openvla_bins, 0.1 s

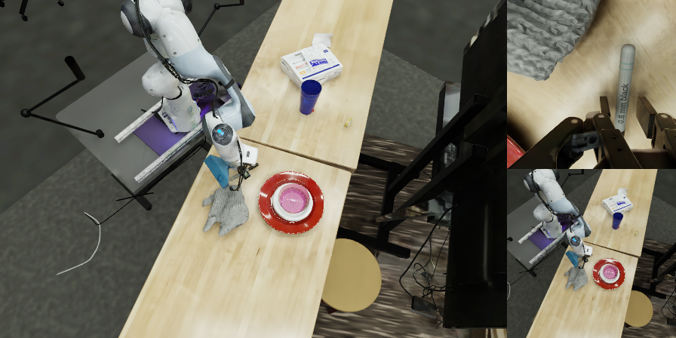R -45 12 1313, 15 36 92, -55 -75 38, 32. Camera 1190, 0 -45 -89

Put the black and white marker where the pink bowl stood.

128 121 115 128 128 128 140
